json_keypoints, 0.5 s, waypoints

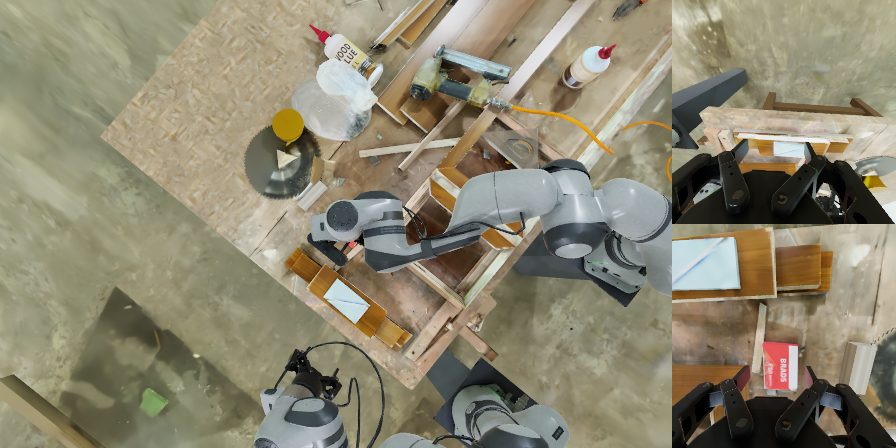R 610 142 71, -6 0 -100, 100 0 -6, 88. L 447 455 150, 1 -44 -90, 100 3 0, 88. Camera 583 227 1494, 5 -5 -100, -77 -64 0
{"right": {"points": [616.8, 142.3, 191.1, 555.9, 141.6, 74.5, 663.7, 142.1, 68.2]}, "left": {"points": [445.7, 507.9, 257.4, 501.4, 456.7, 149.7, 393.6, 453.3, 149.6]}}

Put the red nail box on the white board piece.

{"right": {"points": [615.5, 144.9, 130.3, 553.5, 144.3, 14.2, 661.5, 145.8, 7.0]}, "left": {"points": [445.6, 507.8, 257.2, 501.5, 456.7, 149.6, 393.4, 453.3, 149.4]}}
